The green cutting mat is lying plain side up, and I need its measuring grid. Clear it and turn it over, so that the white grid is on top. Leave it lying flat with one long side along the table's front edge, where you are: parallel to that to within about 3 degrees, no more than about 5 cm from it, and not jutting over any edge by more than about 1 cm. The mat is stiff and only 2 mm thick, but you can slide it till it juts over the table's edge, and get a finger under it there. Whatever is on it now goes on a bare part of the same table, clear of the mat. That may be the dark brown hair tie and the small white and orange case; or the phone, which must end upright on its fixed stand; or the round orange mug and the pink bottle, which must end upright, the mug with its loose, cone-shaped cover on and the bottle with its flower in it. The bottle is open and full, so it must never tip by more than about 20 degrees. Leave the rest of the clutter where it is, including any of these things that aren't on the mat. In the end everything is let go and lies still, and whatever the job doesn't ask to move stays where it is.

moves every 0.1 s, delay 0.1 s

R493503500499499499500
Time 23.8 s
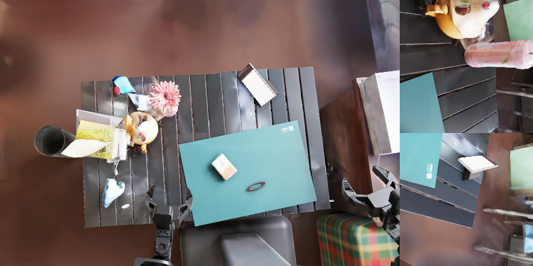C582 R618761254470559574593502537094e621694130 L480785245507557582600500492095e471702124

R487505500498498499500
R475508501497497498500e520495505
R468511501496496497500e525496509
R469510497496495498500
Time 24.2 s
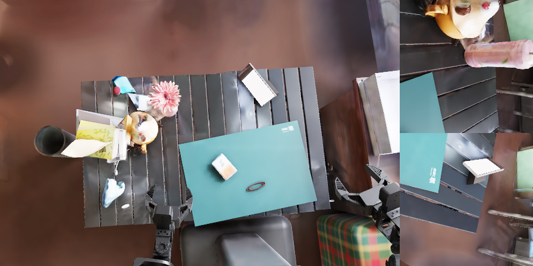C582 R612764254470563571592501539094e624694131 L480785245507557582600500492095e471702124

R471509499496496498500
R467510501495496497500
R463510502496496497500e512510517
R475505502498497499500e513505513
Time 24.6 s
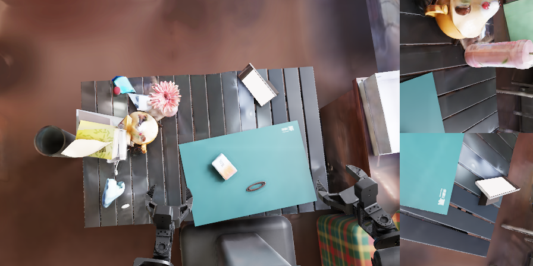C582 R599769254469570565590500543094e628696135 L480785245507557582600500492095e471702124

R475507500497496499500
R471510501496497497500
R463510502496496497500
R475505502498497499500
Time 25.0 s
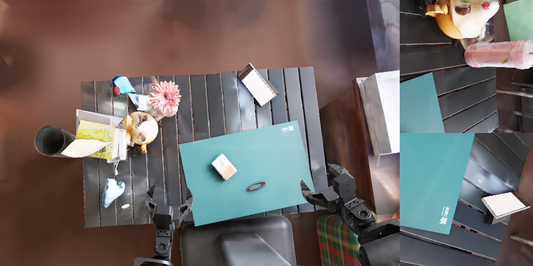C582 R588774253469575559588499547094e630701141 L480785245507557582600500492095e471702124

R476505502498497499495
R472511500496496497495
R464512501495495497500
R476508501497497498500
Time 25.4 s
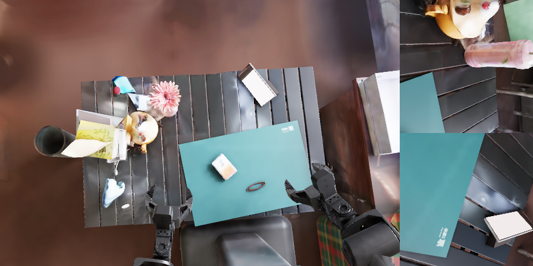C582 R577778253469579553585499552091e628707148 L480785245507557582600500492095e471702124

R476507501498497498500
R472512499496497497500
R463512501495496498500
R477507502497498498500e493511522
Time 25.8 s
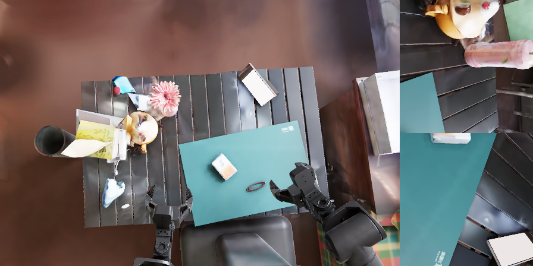C582 R566782253469583547583499556089e623713156 L480785245507557582600500492095e471702124

R477507502498498498500e493510521
R473512500496496497500
R464513499495496498500
R478508501498498498500
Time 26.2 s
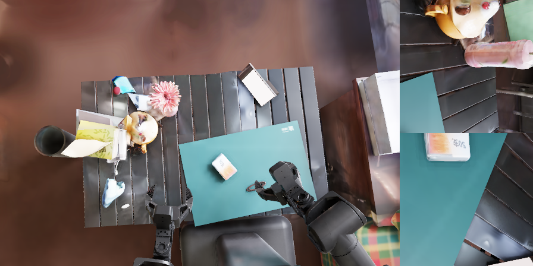C582 R555786253470586542581499559089e618718165 L480785245507557582600500492095e471702124

R477508500498498498500
R472512499497498497500
R465511500497497498500
R479508500498498499500e490504517
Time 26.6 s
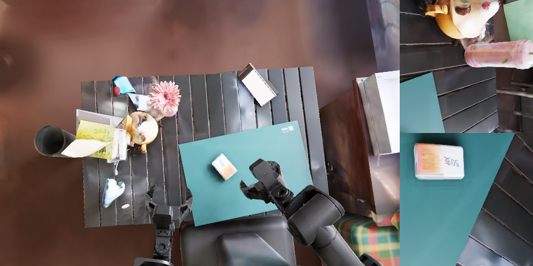C582 R544790253472588537579499561089e609721171 L480785245507557582600500492095e471702124

R483507501498498499500e494503516
R484509502498498498500
R481507500
R486506499499499499500
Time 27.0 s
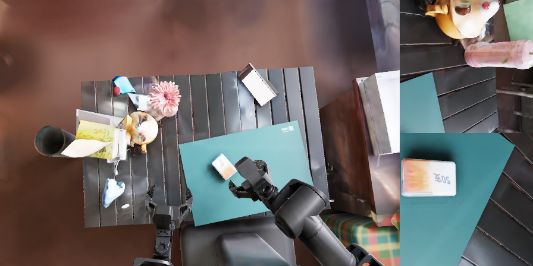C582 R536793253472590534577500563089e604722177 L480785245507557582600500492095e471702124

R489505499
R491503500499499499500e499501512
R494503500e502501514
R497503503
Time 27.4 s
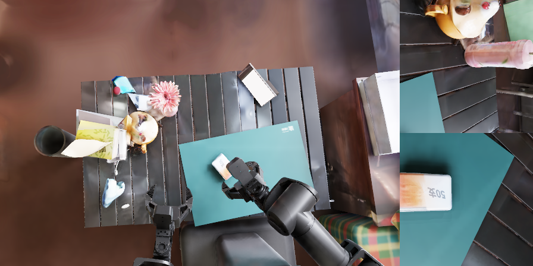C582 R531795252472591532577501564089e601723180 L480785245507557582600500492095e471702124

R495503500
R493503500499499499500
R493502501e499500512
R496502501e503500511
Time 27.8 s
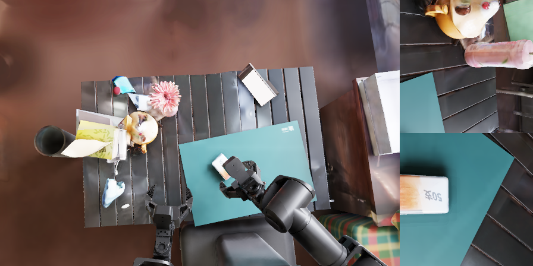C582 R529796252473591531576501565089e601723183 L480785245507557582600500492095e471702124

R501502502
hold
hold
hold
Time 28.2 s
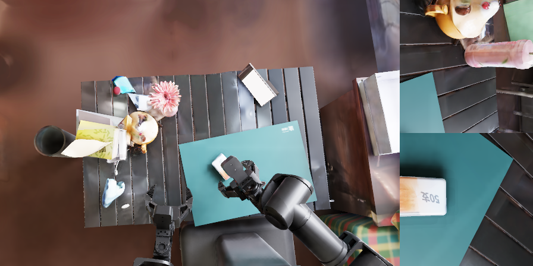C582 R528796253473591531576500565089e601723185 L480785245507557582600500492095e471702124

R498507502
R496514504
R493521507
R491526509
R492525508e498499521
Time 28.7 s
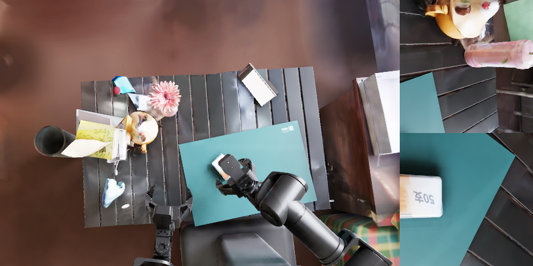C582 R526802255473591532576500565089e600723188 L480785245507557582600500492095e471702124

R494523506e500498522
R499518508
R498514504
R497507502500500500460
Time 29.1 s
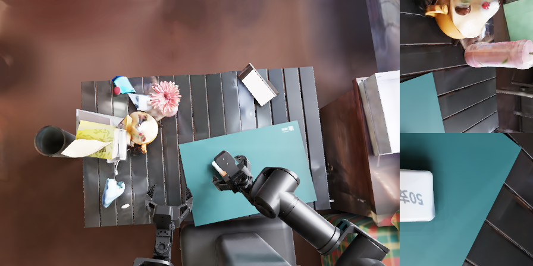C582 R524811258473591531576500565089e599722194 L480785245507557582600500492095e471702124

R498502501500500500460
R499500500500500500460
R499499500500500500460
R499499500500500500460e502499504
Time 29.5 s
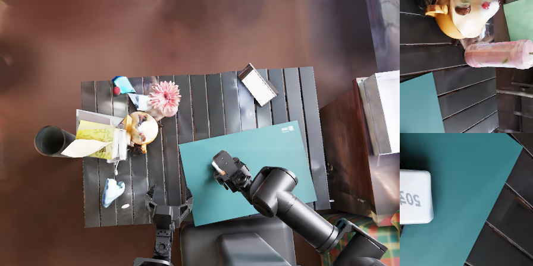C582 R524812258474591531576500565054e598722195 L480785245507557582600500492095e471702124

R499500500500500500460e502499504
R501500501500499500460
hold
R500494500
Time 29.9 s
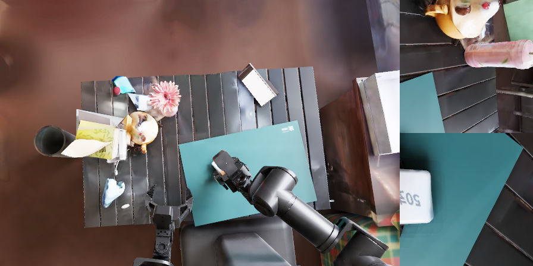C582 R524812258474591531576500565054e599722196 L480785245507557582600500492095e471702124

R499489500
R499479501
R500473500
R498477501e508499505
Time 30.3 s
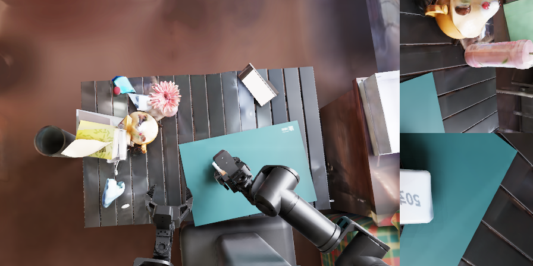C582 R524806258474592531576500565054e600722196 L480785245507557582600500492095e471702124

R498484501e508499508
R501492502
R499496501
hold
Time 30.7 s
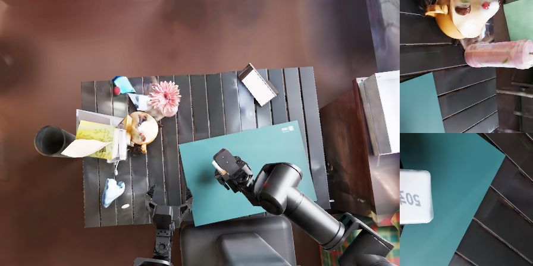C582 R524801258473591531576500565054e602722197 L480785245507557582600500492095e471702124

hold
R508499505500502500490
R516499510500504500490
R525500516500507500490 Le486498503
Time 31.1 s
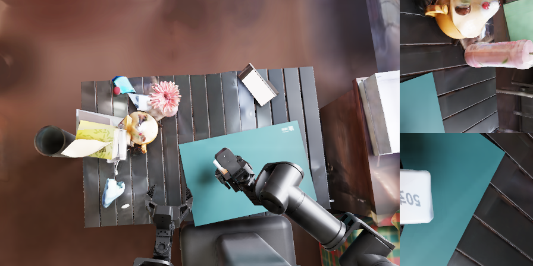C582 R526801260474591531577500564054e603722197 L480785245507557582600500492095e471701124

R529501517500508500490 Le482498504
R532501519500508500490e519497505 L504500500
R519500511500505500490e515497508 L502500500
R520500514501504499490 L504500499499501500500
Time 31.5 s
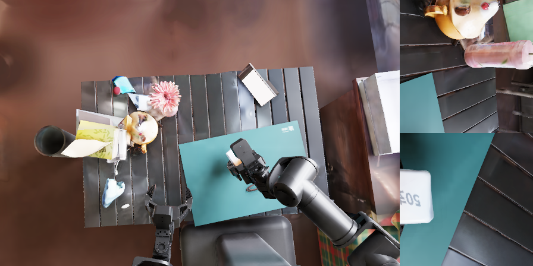C582 R537801266477591534583500556054e608721197 L480785245507557582600500492095e467701125

R524500516500506500490 L506501499498503501500e484498504
R533500521500508500490 L508500500499503501500e483498505
R521501513500505501490 L505499500499502501500
R520501511499505500490 L511499499497505502492
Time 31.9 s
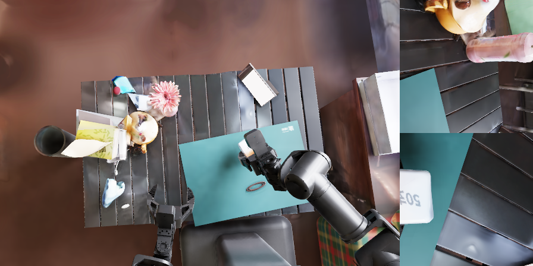C582 R546800273480591536587499549054e613720199 L482786245508558581599501489095e464701126

R525501514499507500490 L516499499496507503492
R533502520500508500490e514496505 L520498499496508503493
R523502512500505500490e513496506 L514498499498506502500
R524501514500505499490 L516498500497507502492
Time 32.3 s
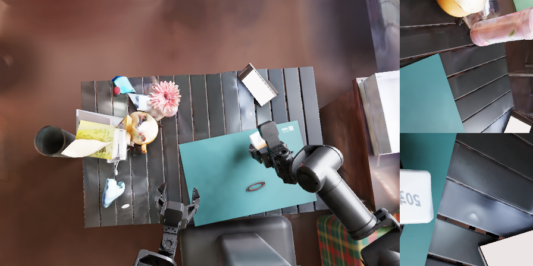C582 R556801279483591537591500541054e616720200 L488786244513563576598504480087e461701127

R526500516500507500490 L521500498495509504493
R533500521500509500490 L525497499496510504494
R521501513500506500490 L517498499497507502500
R521501514500505500490 L517499499497507502493
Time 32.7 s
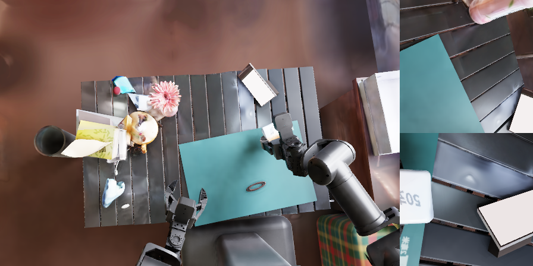C582 R567801285487591539594500533054e619718201 L496786244519568570595507469079e458702130

R526501517499506500490 L521500498495510504493
R533500522500508500490 L526498498495511504494
R521500513500505501490 L517497500497507503500
R519502514500505500490 L518498498497508503492
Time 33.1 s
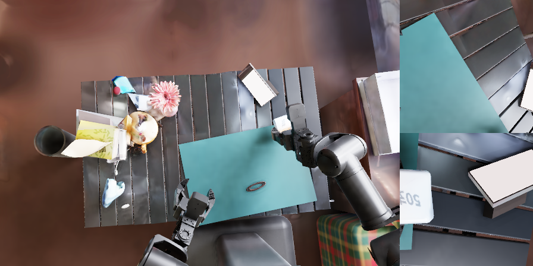C582 R577801292490591540597500525054e621717204 L503786243523574563590509457073e456705135

R522503521500506500490 L522499497495510504493
R527503526500507500490 L526498498495511504495
R518502517500504500490 L516498500498507502500
R517504518500503500490 L516499498497507503492
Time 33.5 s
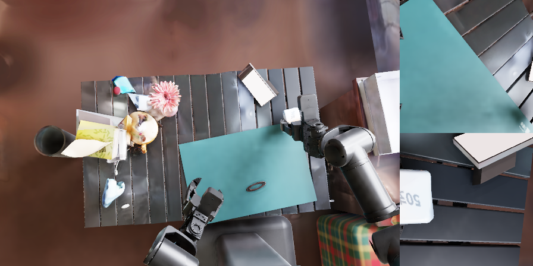C582 R585802299493591540598500518054e621716208 L512786242527579555584509446066e455709142

R519506523500504500490 L520501495495510505493
R524506528500506500490 L526497498495512504494
R514504518500504500490 L516499499497508502500
R514507517500503500490 L518500499497509503493
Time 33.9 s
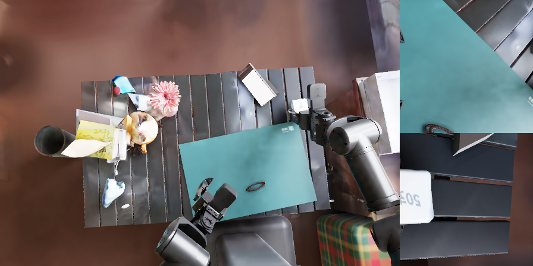C582 R593804308495591541599500512054e621713215 L520786241529584546576509436059e456713151

R517512522499503501490 L525503494494512506493
R517510519 L524500498496511505495
R510511512 L525504499495512505494
R507517508 L528511497493514507495
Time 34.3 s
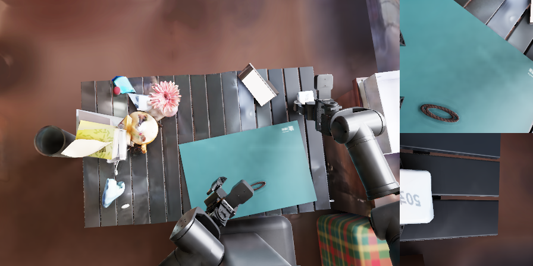C582 R599808316496591541600500509054e619710222 L529786240530589535565508425052e458718164

R505512504 L519507500496510504500
R502506501 L516511499496510504500
R499505500 L521518496493513507500
R499504499 L517512499496510505500
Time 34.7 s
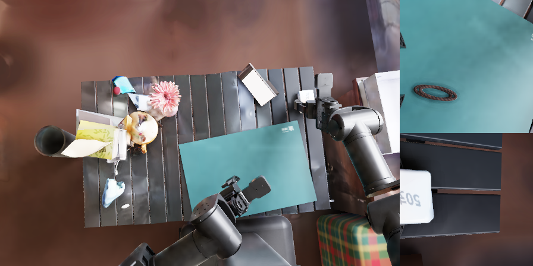C582 R600812317496591541600500508054e616709226 L540790239529593522552504415048e464721179

R500501500500501500525 L513512501497509505500
R500500501501501500525 L516518497494511506500
R500500500500500500523 L511512499497507504500
R500496496500500500511e509499497 L501509500499504504500
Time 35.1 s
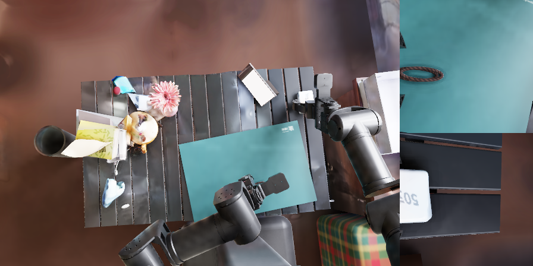C582 R600812317497591541600500508071e616709225 L549794240527595512540500408048e471721193

R500490495 L502510497498505504500
R502486494 L501507498499503502500
R499486493 L495505498
R501487494 L493505497
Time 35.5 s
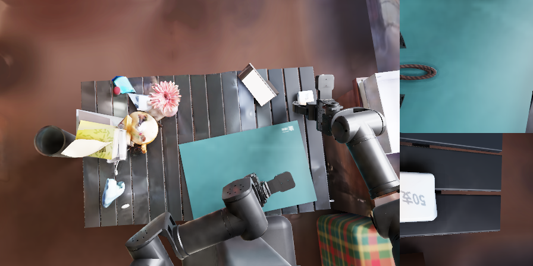C582 R600808315497591541600500508078e620709223 L552795240526596510536500407048e474720197

R500489495 L492505498
R500492496 L492505498
R500495498 L493505498
R501496497 L496503498
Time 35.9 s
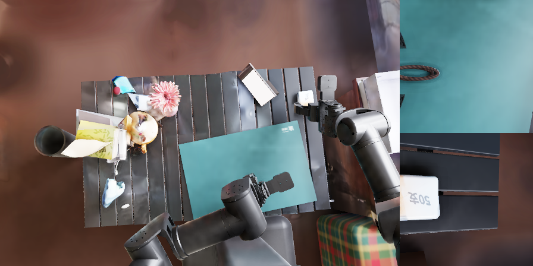C582 R600804314497591541600500508078e623710220 L551796240525596510536500407048e473720197

R501495497 L497502498
R501494497 L498501499
R501494497 L500501499
R501496497
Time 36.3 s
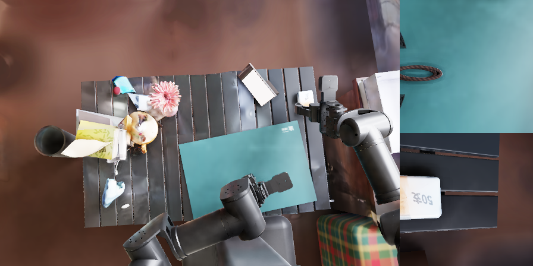C582 R600802313497591541600500508078e625710219 L550797239525596510536500407048e473720197

R501498498
hold
hold
hold
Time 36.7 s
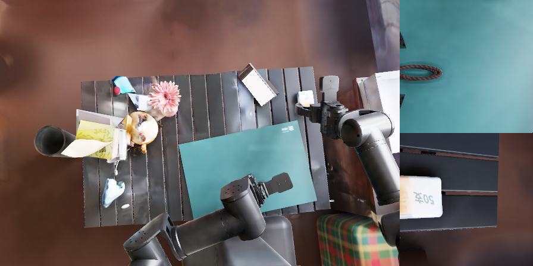C582 R600801312497591541600500508078e625710218 L550797239525596510536500407048e473720197

R498502496499499500500 L502506500
R495502494498499501500 L504513500
R489504488496498502500 L506521500
R485505483495496502500 L507525501
R481506480495495502500 L505525501
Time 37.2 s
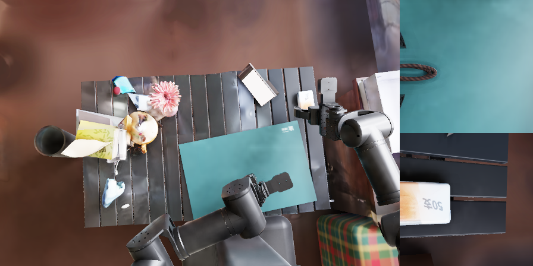C582 R598802309495593537599502510078e625711218 L552803240525596510536500407048e475721196

R480507478494495502500 L505523501
R479507477494495503500 L503517501
R480506478494496503500 L503512500
R483508482495496502500 L502506501500499500460
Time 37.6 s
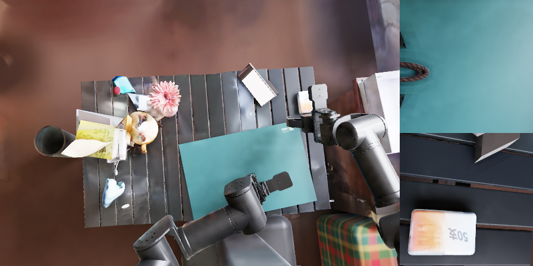C582 R591804300490595529598506516078e624711217 L554811240525596510536500407048e478721196

R486510486496497502500 L501502500500499500460
R493513491 L500495501500500500461e498498506
R497515496 L498490506501499501479e496498507
R499512499 L498485507501500501486
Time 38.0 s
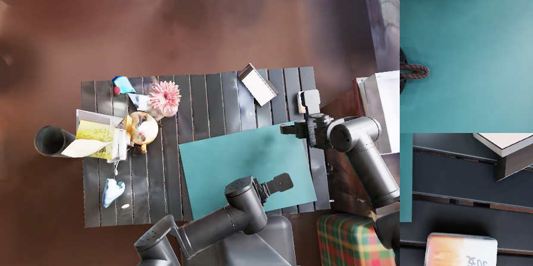C582 R586809295487596524598509519078e623712217 L554811239524597509537499407014e479721196

R499509499 L502485503501500499486
R500506501 L500487502501500499486
R499505500 L499490501
R499504501 L500491502
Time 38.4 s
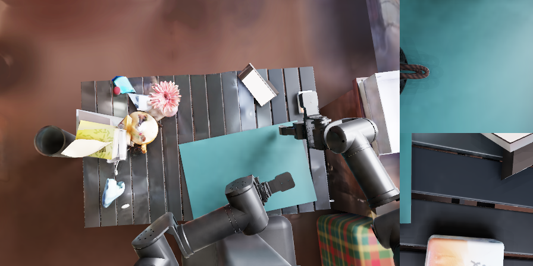C582 R586812295487596524598509519078e621712217 L554806240524597510536500407014e477721197

R499503500 L500494503
R499502500 L499494504
R499503500 L499493504
R499504500 L500491505
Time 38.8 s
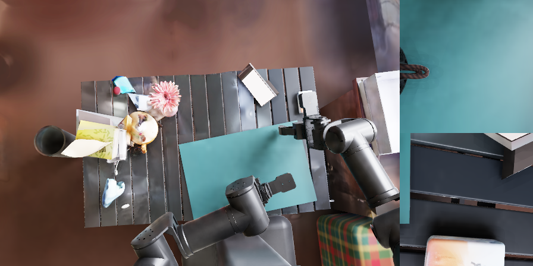C582 R586813295487596524598509519078e621712218 L554804239524597509536500407014e477720197

R499503501 L499492505
L499495505e498498507
L499498505e499498506
L498498507
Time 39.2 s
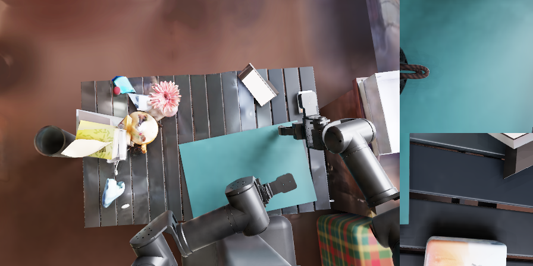C582 R586814295487596524598509519078e620712218 L554802239525596509536499407014e476720198

L500499503
L500499503
L500499502
L500499502
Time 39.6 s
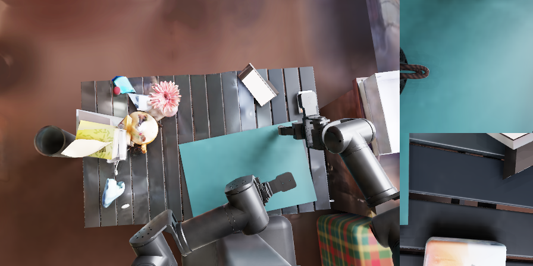C582 R586814295487596524598509519078e620712218 L554802240524597510536500407014e476720199

L500499502
L500499502
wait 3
R500501500
hold
R500502499
R500503500
